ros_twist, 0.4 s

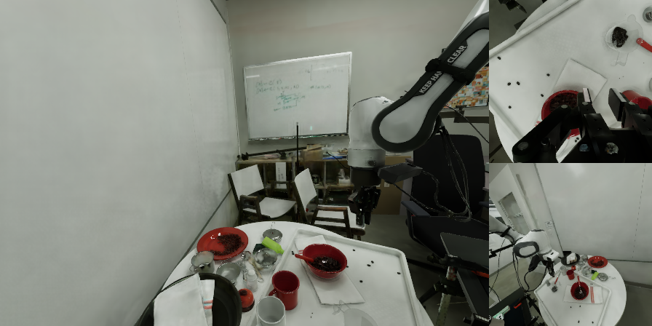R 416 -40 307, -2 8 -100, 45 89 6, 25. Camera 394 566 632, 56 -79 -24, -82 -56 -8

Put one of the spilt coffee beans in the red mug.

twist: {linear: {x: 0.028, y: -0.067, z: -0.044}, angular: {x: -0.08, y: -0.02, z: -0.12}}
gripper: {position: 0.024}
